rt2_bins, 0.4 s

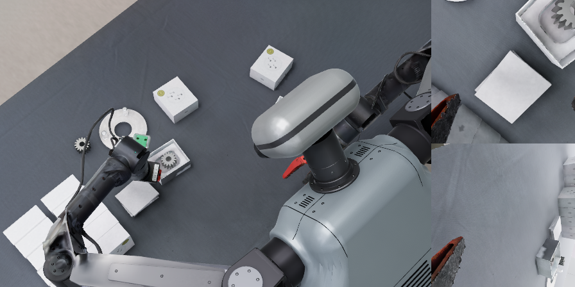R 162 -97 101, 6 79 -60, 31 56 77, 91. L 436 208 105, 19 -7 -98, -75 -65 -10, 91. Camera -81 399 1390, 32 -28 -90, -66 -75 0

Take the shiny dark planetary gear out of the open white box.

0 128 128 128 128 128 128 0 136 70 121 118 139 166 0
